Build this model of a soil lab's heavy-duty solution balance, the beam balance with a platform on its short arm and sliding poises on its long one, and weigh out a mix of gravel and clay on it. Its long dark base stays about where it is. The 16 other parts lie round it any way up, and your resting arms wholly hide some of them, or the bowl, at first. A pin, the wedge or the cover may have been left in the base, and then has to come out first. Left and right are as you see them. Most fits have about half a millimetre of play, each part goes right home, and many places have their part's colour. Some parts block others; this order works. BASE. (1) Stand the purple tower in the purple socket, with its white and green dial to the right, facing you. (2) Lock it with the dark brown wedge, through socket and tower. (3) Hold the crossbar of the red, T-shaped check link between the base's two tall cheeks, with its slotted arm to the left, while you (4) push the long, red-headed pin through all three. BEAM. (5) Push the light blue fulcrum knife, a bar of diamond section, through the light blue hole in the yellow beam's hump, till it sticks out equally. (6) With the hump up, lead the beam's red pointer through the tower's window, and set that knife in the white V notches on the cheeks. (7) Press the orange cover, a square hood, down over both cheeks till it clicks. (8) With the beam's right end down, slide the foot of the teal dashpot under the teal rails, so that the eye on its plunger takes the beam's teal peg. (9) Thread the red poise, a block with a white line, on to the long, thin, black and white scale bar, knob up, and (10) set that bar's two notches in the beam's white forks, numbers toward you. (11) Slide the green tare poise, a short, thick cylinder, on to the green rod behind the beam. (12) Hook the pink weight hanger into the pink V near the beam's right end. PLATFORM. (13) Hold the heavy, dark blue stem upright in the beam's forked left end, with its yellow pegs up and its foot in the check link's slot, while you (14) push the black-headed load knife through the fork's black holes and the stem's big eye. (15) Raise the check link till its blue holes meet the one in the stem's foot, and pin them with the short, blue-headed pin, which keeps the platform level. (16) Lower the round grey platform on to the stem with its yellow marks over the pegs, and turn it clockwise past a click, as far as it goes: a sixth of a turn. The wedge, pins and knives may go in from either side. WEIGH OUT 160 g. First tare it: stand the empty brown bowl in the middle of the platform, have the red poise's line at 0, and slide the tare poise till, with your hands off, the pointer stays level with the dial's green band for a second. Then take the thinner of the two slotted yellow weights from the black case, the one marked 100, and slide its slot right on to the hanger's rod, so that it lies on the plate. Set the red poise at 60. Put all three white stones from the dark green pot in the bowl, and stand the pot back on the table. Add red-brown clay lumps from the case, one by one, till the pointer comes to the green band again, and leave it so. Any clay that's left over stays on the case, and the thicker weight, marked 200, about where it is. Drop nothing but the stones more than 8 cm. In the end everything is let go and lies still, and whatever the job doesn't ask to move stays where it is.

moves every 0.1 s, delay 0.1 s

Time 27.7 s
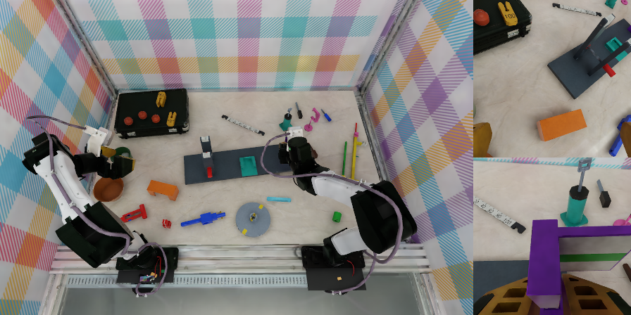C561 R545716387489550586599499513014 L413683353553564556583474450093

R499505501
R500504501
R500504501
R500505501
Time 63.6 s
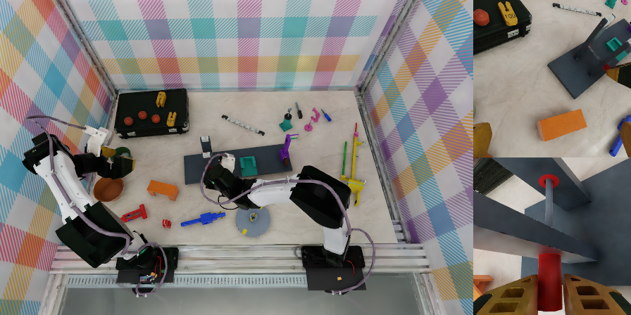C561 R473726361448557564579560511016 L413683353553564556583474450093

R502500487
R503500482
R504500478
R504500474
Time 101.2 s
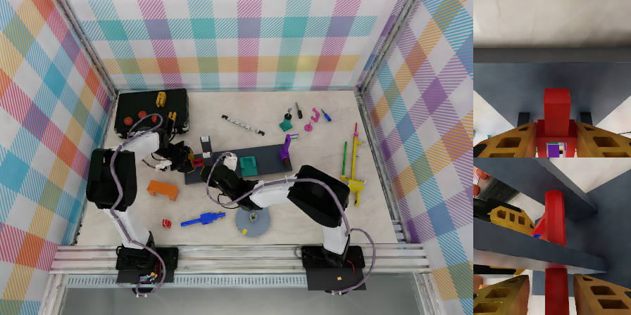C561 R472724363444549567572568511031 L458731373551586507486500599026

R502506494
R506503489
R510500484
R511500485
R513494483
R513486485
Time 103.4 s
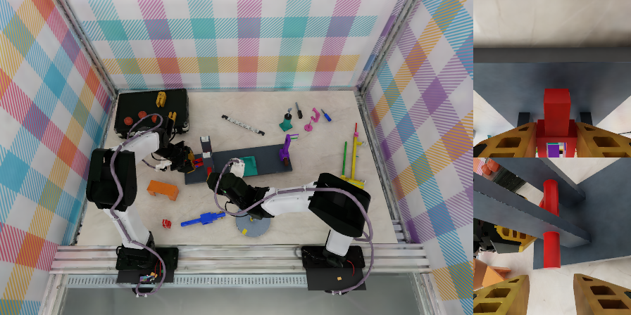C561 R479720354445550567573568510031 L458731373551586507486500599026

R501502499
hold
hold
hold
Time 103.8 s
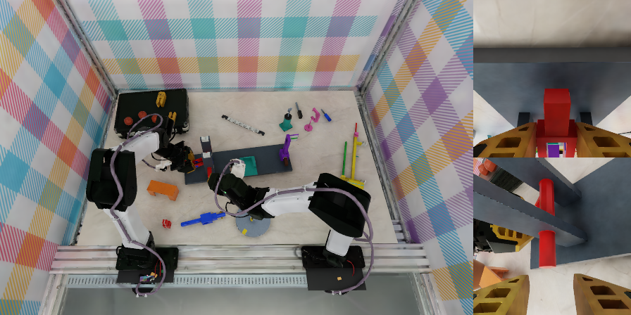C561 R479720354445550567573567509031 L458731373551586507486500599026

L500500500500500500517
L500500500500500500517
L496494499500500500515
L492489498
L485475497
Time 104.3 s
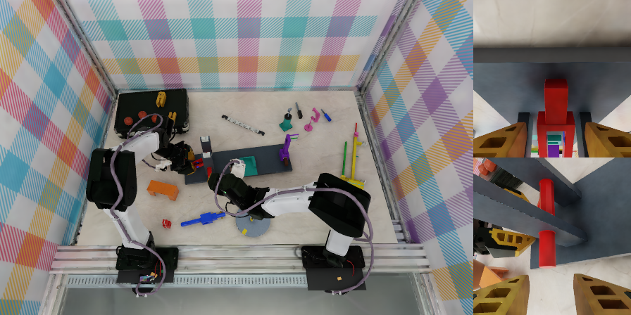C561 R479720354445550567573567509031 L458731373551586507486500599041

L478462496
L482464496
L489472493
L496483489
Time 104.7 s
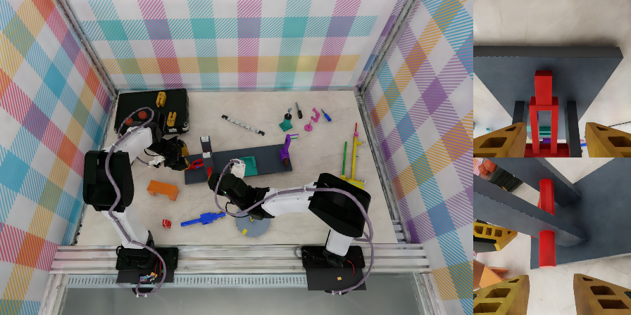C561 R479720354445550567573567509031 L453725374551586509484499599041

L498489490
L498489493
L498489495
L498489497
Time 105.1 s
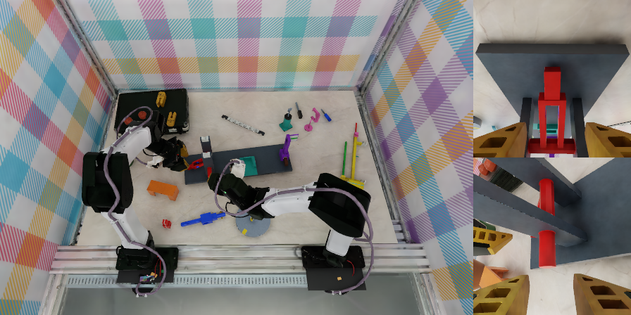C561 R479720354445550567573567509031 L453725372551586506486501599041

L498491499
L499495500
hold
hold
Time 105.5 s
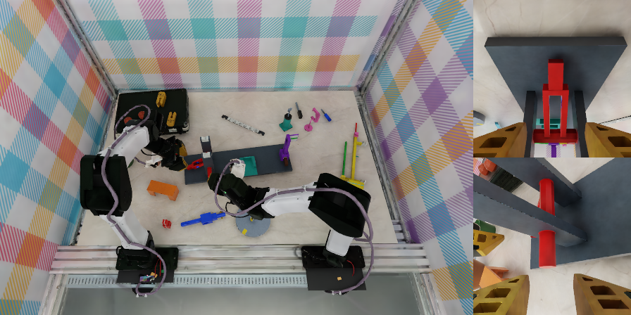C561 R479720354445550567573567509031 L452722372551586507486500599041

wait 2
R507499499502495497500 L496497499504504502500
R516498498503489493500 L492494498508508504500
R525497496504483490500 L488490496512513506500
R528496496504479487500 L484489493515516508500
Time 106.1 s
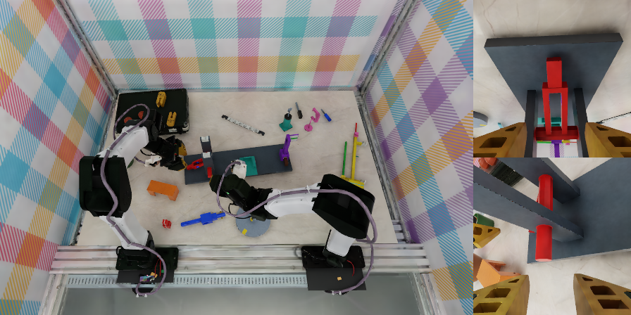C561 R482720352443551565575565514031 L452720372551586509490496599041

R530498495504477485500 L482491491516518510500
R529503490504475484500 L480494489516519512500
R530507487504473482500 L480498487515520512500
R530509486503473482500 L479499487514520513500
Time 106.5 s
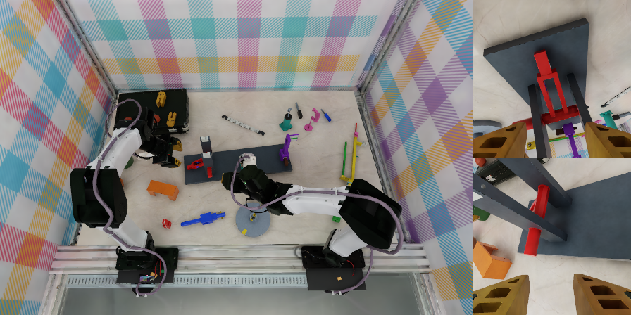C561 R492716353438554557577555531031 L448713371549586517507477597041

R530508485503472482500 L479499487515520513500
R531508484503472482500 L480498488515520513500
R532509483502471481500 L480498488515520513500
R533511482501471481500 L480498490516520513500
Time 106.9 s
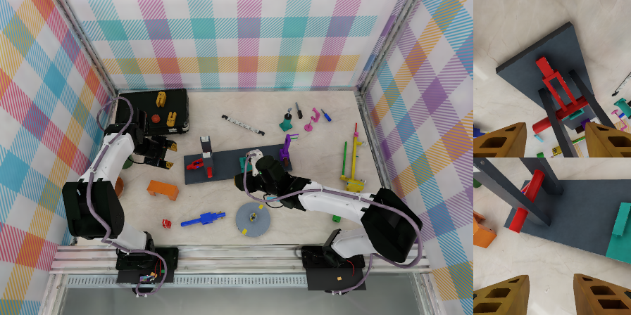C561 R503714351436562545575539553031 L443708368545586524530460587041

R532512482501471482500 L480499490516520513500
R530509482502471484500 L480498490516520513500
R528506484503470485500 L481497491516521513500
R527504485503470486500 L481497491516521513500
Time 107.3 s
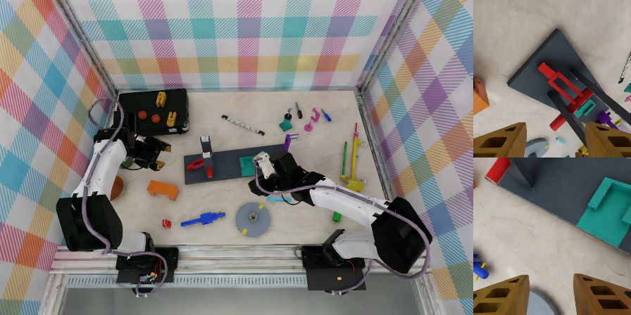C561 R514719348440572533568526568031 L438704365543585531546450574041

R527504487503470487500 L482498491516521513500
R528505486503471487500 L483498491516521512500
R529506486502471488500 L485497492516521511500
R529506485502471488500 L486495493516522510500
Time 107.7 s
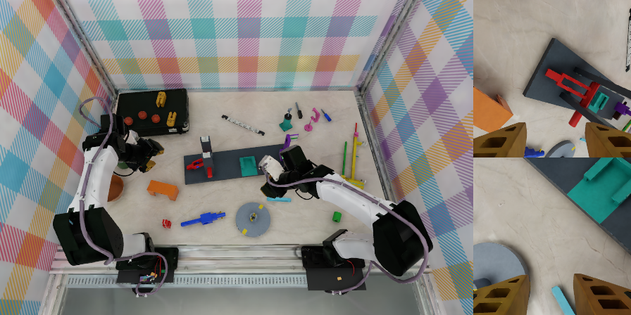C561 R526722345446582521551512585031 L432700362539584539565445552041

R529506486502471488500 L488494493517523510500
R529508485501471487500 L489494493517523509500
R530509485500472487500 L489493493517523509500
R531511486499473487500 L490493493517523509500
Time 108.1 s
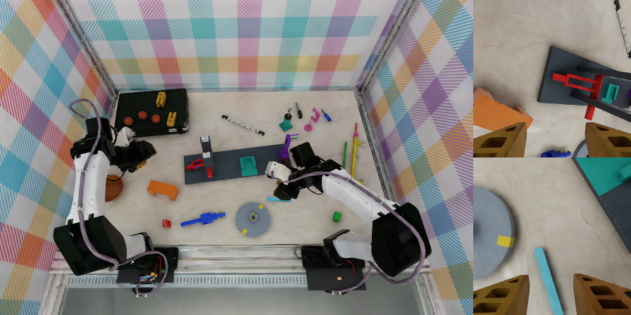C561 R534724343453587514532502595031 L427696360539581544577445532041

R523519488499477489500 L490492493518523509500
R514526490498481490500 L491490494518524509500
R507522492497487493500 L491489495519524509500
R505517492496493496500 L492487496519524508500
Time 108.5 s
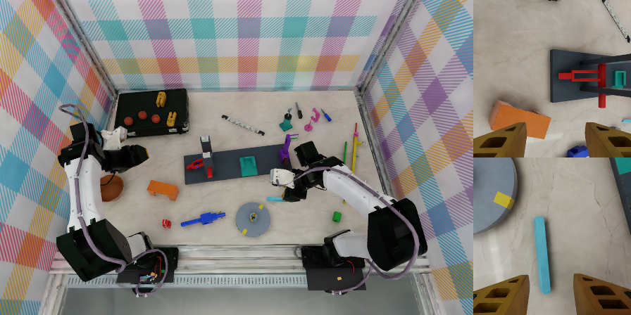C561 R540728342459591508512496599031 L422693357541577549585449509041

R504510493496496498500 L491484497520524508500
R503508494496498499500 L491481497521524509500
R502507495496499499500 L495488499516519506500
R502507495495499499500 L497491500514518505500
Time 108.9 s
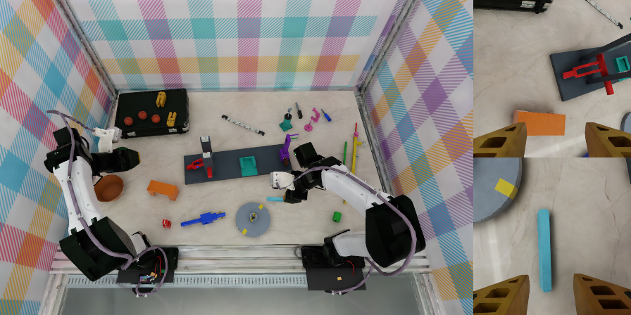C561 R541730341461592507507496600031 L418689355544572554589457484041

R502507495495500499500 L497493500512517504500
R502505495496500500500 L494493501511515504500
R500501497 L497495502509512502500
R500500497 L498497501508511501500
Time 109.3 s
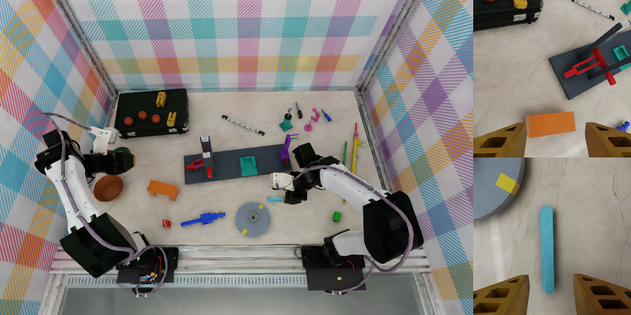C561 R541732341462592504506498600031 L416686354547569555588466467041

R500500498 L498496501507510501500
R500500498 L495495501508510501500
R499500498 L495495502508510501500
R499500497 L497497501507510500500
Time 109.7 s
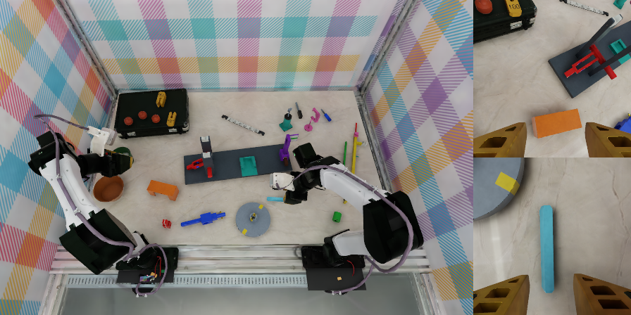C561 R542732341462592504506498600031 L414684353550566556586472456041

R499500497 L499499502505507499500
R499500498 L501500503503505498500
R500500498 L501501503501503498500
L501501504501502498500
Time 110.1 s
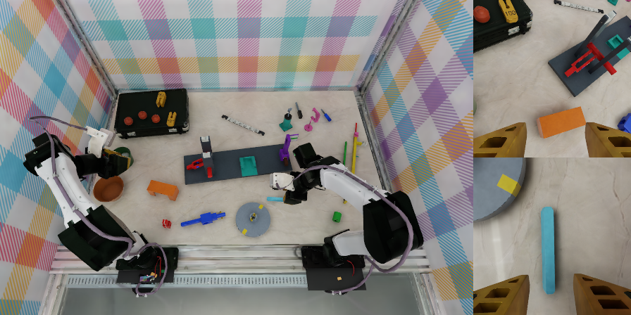C561 R541732340461592503506499600031 L414683352552565556584476451041

L500501504500501497500
L500502504500501497500
L500502504
L500501503
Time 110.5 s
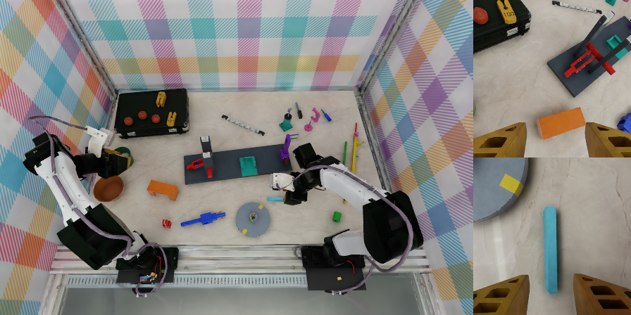C561 R541732340461592503506500600031 L414683352553564555583475450041

hold
hold
hold
hold
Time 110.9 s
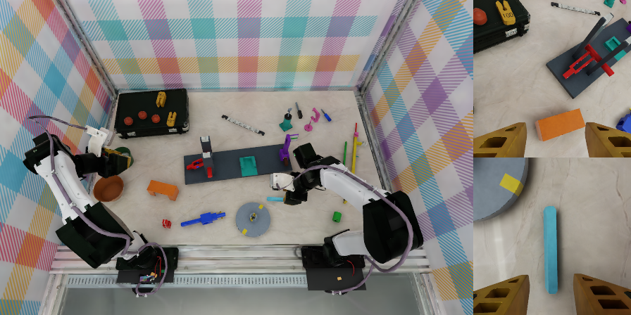C561 R541732340461592503506500600031 L414683353554564555582474450041

hold
R497507500
R494513501
R494513501
R492513505503500500500
R489510508505500501500
R489510509505500501500
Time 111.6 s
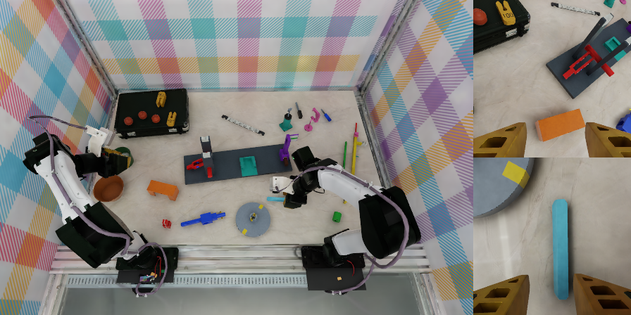C561 R541736338463593499506504600031 L414683353554564555582474450041

R490509509505501501500
R491508510505501501500
R491508509505501501500
R491508509505501500500
